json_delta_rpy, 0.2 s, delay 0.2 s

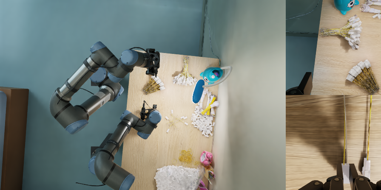R 381 33 27, 0 0 -100, 8 100 0, 11. L 377 357 433, 49 -2 -87, -1 -100 1, 87. Camera 295 218 1995, 0 -3 -100, 100 1 0

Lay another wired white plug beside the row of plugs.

{"right": {"position": {"x": 0.0, "y": 0.1, "z": -3.4}, "grip": 0.03}}
